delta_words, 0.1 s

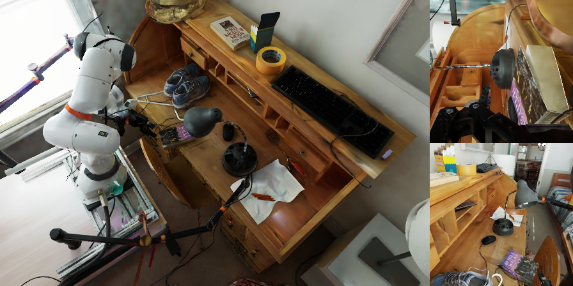R -299 1222 773, 83 8 -55, -8 100 3, 89. Camera 1446, 0 86 50, 100 0 0

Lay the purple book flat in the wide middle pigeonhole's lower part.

R down 10 away 5 tipaway 1 ccw 1 close 1
